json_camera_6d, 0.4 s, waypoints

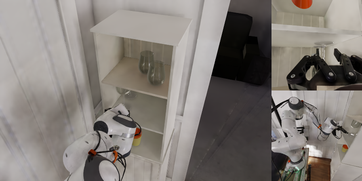R -84 111 1217, 19 -14 97, -98 -13 17, 50. Camera 1124, 0 -79 -61
{"arm": {"position": [-0.084, 0.111, 1.217], "rotation": [-0.099, 0.983, 0.157, -0.978, -0.126, 0.168], "gripper": 0.050}}

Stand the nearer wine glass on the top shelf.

{"arm": {"position": [-0.082, 0.081, 1.254], "rotation": [-0.099, 0.983, 0.155, -0.977, -0.126, 0.170], "gripper": 0.050}}
